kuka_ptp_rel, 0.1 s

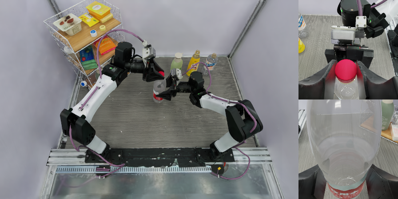R joints 25 90 47 41 -61 -1, 294 0 229, 6 100 -1, 100 -6 -1, 54. L joints -28 89 88 -17 60 15, 297 -9 366, 3 -99 -15, -100 -3 2, 31. Camera -180 43 959, 50 1 -87, 0 -100 -1

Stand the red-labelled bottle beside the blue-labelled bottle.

R: PTP_REL {A1 1.89, A2 -2.31, A3 -2.05, A4 -0.05, A5 7.05, A6 0.16}
R: GRIP(14.5)
L: PTP_REL {A1 -1.69, A2 -2.23, A3 -2.26, A4 1.32, A5 -6.62, A6 -1.83}
L: GRIP(0.0)
